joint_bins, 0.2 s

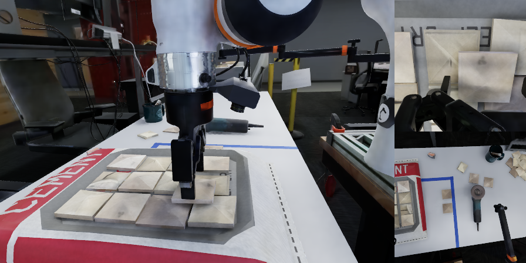R joints 34 10 -12 -151 6 162 13, 400 152 100, 1 1 -100, -5 100 1, 89. Camera 307 488 310, 22 -92 -31, -97 -22 -6

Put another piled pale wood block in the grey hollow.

122 118 117 124 123 121 115 255
